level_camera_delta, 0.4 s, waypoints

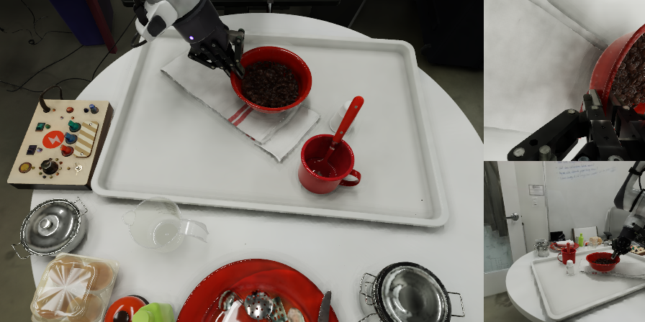R -12 482 447, 50 86 -11, 83 -51 -20, 7. Camera 557, 0 89 45, 100 0 0

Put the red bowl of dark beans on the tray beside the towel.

R643485541498471500493
